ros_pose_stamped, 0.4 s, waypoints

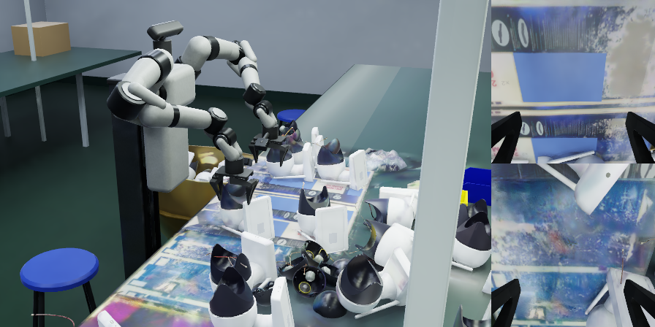R 298 -180 178, 0 1 -100, 100 -1 0, 89. L 296 171 178, -2 -1 -100, -100 1 2, 89. Camera 860 -1660 869, -32 89 -34, 94 34 0
right_pose: {position: {x: 0.2975, y: -0.1797, z: 0.1776}, orientation: {x: -0.709, y: -0.705, z: -0.002, w: 0.005}}
right_gripper: {position: 0.0891}
left_pose: {position: {x: 0.2962, y: 0.1711, z: 0.1780}, orientation: {x: 0.703, y: -0.711, z: -0.004, w: 0.013}}
left_gripper: {position: 0.0891}

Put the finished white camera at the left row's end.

right_pose: {position: {x: 0.3113, y: -0.1982, z: 0.1883}, orientation: {x: -0.641, y: -0.767, z: -0.014, w: 0.004}}
right_gripper: {position: 0.0639}
left_pose: {position: {x: 0.2991, y: 0.1410, z: 0.2025}, orientation: {x: 0.675, y: -0.738, z: 0.006, w: 0.008}}
left_gripper: {position: 0.0635}
